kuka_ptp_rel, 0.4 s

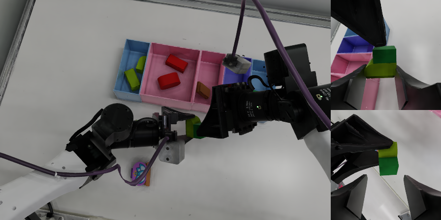R joints 21 105 93 -59 -41 4, 306 -63 197, -1 70 -71, 41 -65 -64, 63. L joints -35 92 41 36 39 33, 305 -20 161, 25 -95 -20, -91 -16 -39, 47. Camera 187 21 746, 25 4 -97, 17 -99 0

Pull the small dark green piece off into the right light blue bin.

R: PTP_REL {A1 0.09, A2 -0.07, A3 0.04, A4 0.06, A5 0.13, A6 -0.15}
R: GRIP(61.9)
L: PTP_REL {A1 0.02, A2 -0.12, A3 0.05, A4 0.14, A5 0.17, A6 0.31}
L: GRIP(0.4)
